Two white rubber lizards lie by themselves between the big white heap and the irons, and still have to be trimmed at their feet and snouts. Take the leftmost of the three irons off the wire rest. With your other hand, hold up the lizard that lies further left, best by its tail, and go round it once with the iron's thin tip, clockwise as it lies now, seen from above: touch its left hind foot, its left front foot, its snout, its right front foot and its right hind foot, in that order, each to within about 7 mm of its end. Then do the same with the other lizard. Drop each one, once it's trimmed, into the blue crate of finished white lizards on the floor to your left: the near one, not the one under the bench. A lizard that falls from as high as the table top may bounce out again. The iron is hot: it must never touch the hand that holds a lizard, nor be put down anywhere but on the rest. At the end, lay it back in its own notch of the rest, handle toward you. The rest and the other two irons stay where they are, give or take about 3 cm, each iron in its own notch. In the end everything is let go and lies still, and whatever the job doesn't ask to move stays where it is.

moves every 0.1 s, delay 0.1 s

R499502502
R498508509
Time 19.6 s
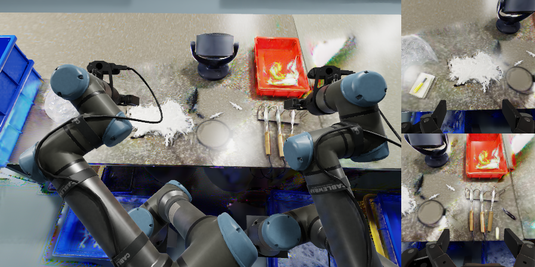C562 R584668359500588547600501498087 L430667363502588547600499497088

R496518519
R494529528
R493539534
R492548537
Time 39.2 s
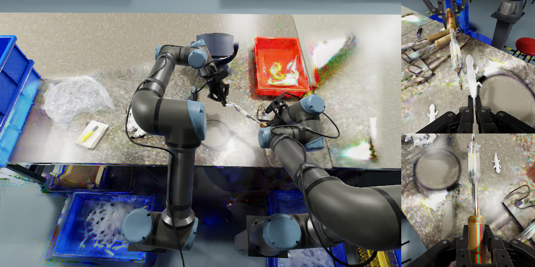C562 R574740381471592525565500576029 L529742413544571445422500438006

R498500498
R498500498
R498500498
R498500498
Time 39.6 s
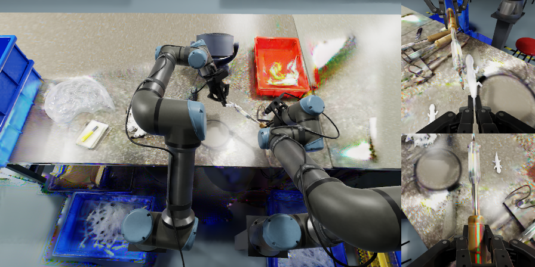C562 R573740380471592525565500576029 L529742413544571445422500438006

R499500498
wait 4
R501501501
R502501502
R506497500
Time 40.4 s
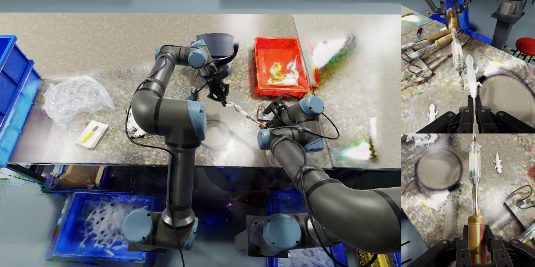C562 R573740380471592525565500576029 L529742413544571445422500437006

R509492498
R511490496
R509489496
R509488494
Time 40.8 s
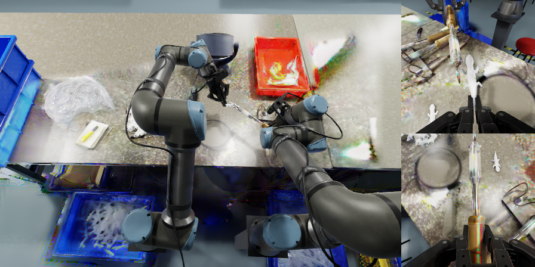C562 R576738379471592525565500576029 L529742413544571445422500437006

R508488494
R504493496
R500497498
R498499499
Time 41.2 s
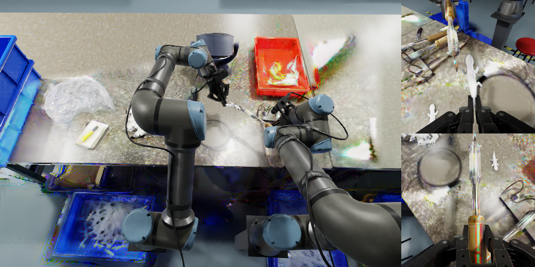C562 R578735377471592525565500576029 L529742413544571445422500437006

R498499498
hold
R499500498
R499500499
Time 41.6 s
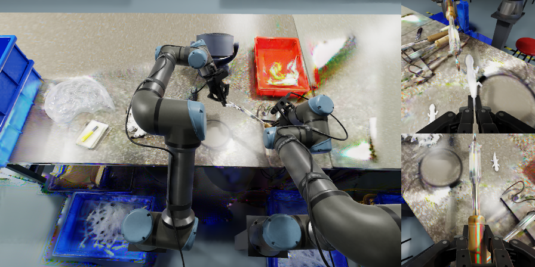C562 R577735376471592525565500576029 L529742413544571445422500437006

R498500498
R498500498
R498500498
R498500498
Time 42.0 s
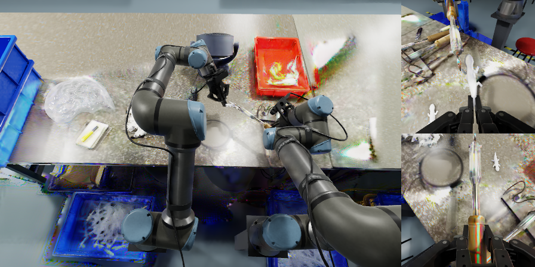C562 R577735376471592525565500576029 L529742413544571445422500438006

R498500499
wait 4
R501501501
R502501502
R503496499
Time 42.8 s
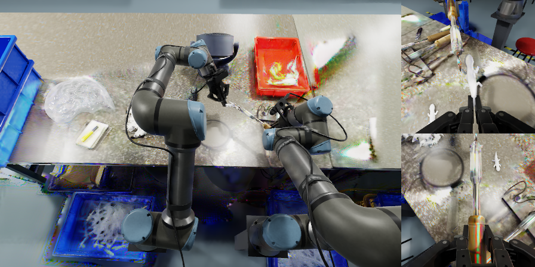C562 R576735375471592525565500576029 L529742413544571445422500437006

R504489497
R504486495
R502486493
R501487490
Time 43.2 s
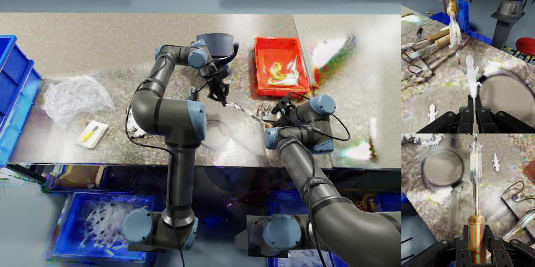C562 R577732374471592525565500576029 L529742413544571445422500437006

R500489491
R499495494
R498499496
R497501496
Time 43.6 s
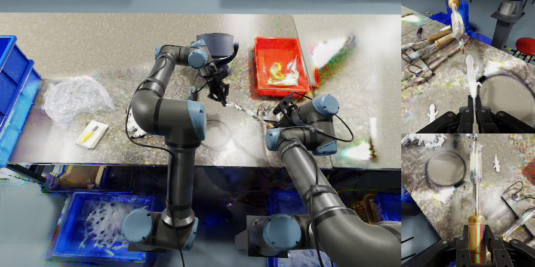C562 R577728372471592525565500576029 L529742413544571445422500437006

R498500497
R499500498
R500501499
R500502499
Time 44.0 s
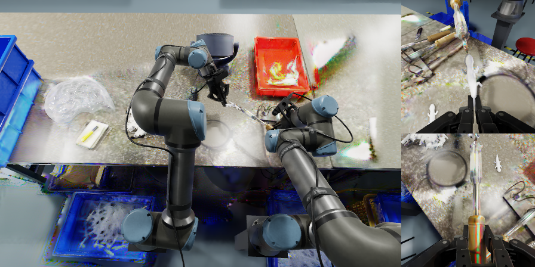C562 R576728371471592525565500576029 L529742413544571445422500437006

R499503499
R500502499
R500503499
R500503500
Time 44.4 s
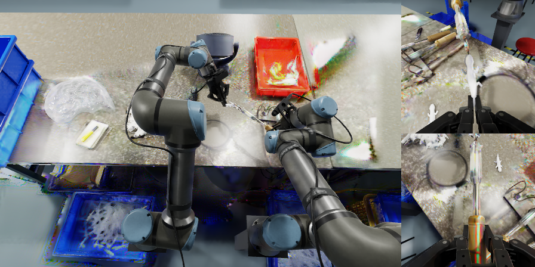C562 R576729371471592525565500576029 L529742413544571445422500437006

R500504500
R500504500
R501503499
R501503499
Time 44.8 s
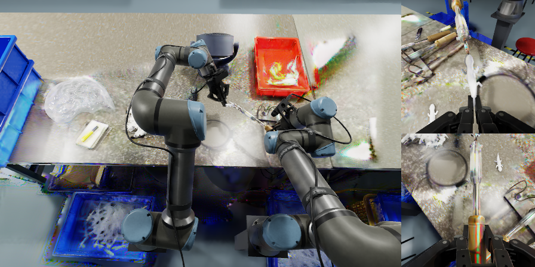C562 R576730371471592525565500576029 L529742413544571445422500438006

R501503499
R500502500
hold
hold
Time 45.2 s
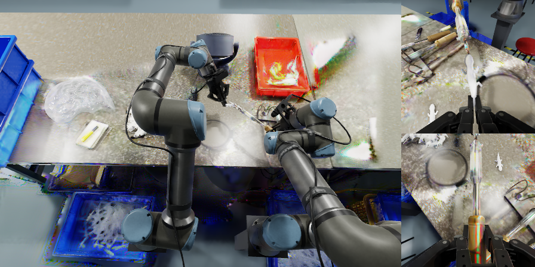C562 R576731371471592525565500576029 L529742413544571445422500438006

hold
R500499499
R499498499
R497497497
R495497496
R493500496
R492503496
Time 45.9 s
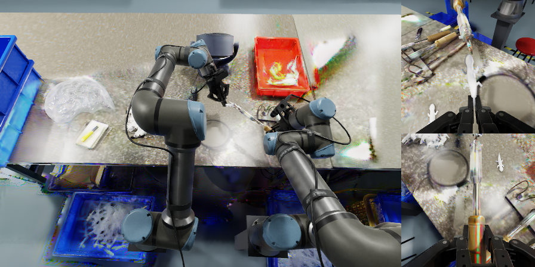C562 R575730370471592525565500576029 L529742413544571445422500438006

R492505498
R493504498
R494504499
R495505499
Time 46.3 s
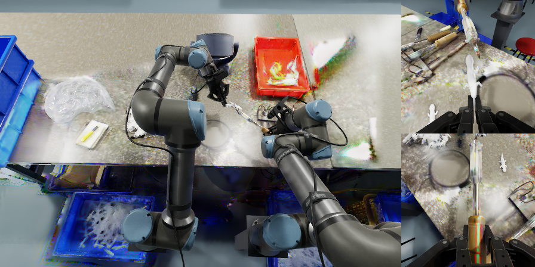C562 R572731369471592525565500576029 L529742413544571445422500438006

R496505500
R497505500
R497504500
R498504499
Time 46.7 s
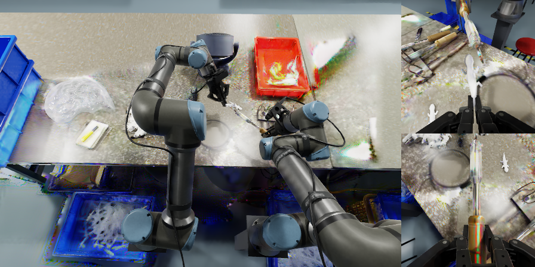C562 R570733369471592525565500576029 L529742413544571445422500437006

R498504499
R498504500
R498502500
R500501501
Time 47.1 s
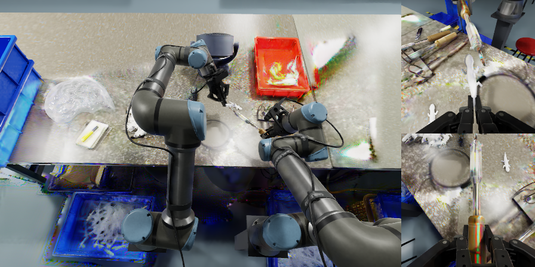C562 R570734369471592525565500576029 L529742413544571445422500437006

R501501501
R502501502
R502500502
R502499502
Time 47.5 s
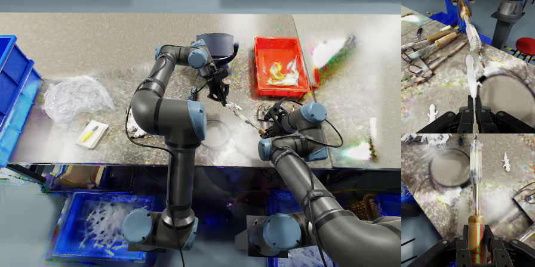C562 R570735369471592525565500576029 L529742413544571445422500437006

R502499502
R502499502
R503500502
R502500502
